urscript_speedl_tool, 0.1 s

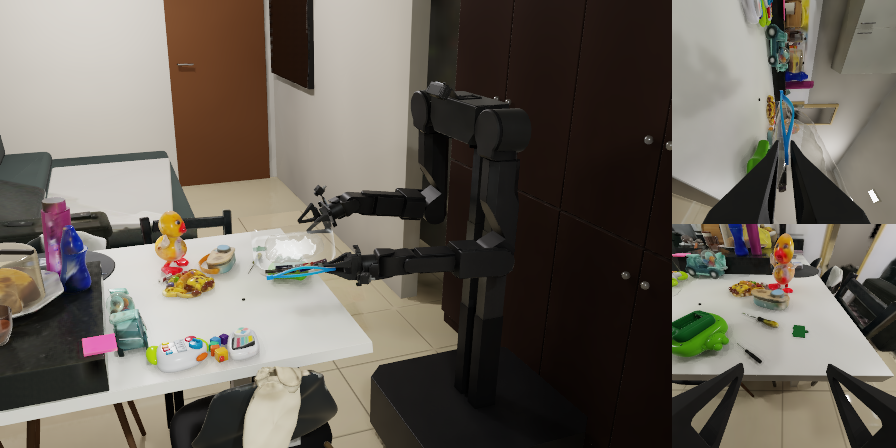R -101 738 2010, -87 37 -31, -34 -1 94, 99. L -23 727 1638, -99 2 -14, -3 -100 2, 13. Camera 820, 0 34 94, 100 0 0

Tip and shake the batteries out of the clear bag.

speedl(in_tool([0.000, 0.000, 0.000, 0.00, 0.00, 0.00]), a=5) # right
rq_move(3) # right
speedl(in_tool([0.003, -0.018, 0.011, -0.03, 0.03, -0.57]), a=5) # left
rq_move(255) # left
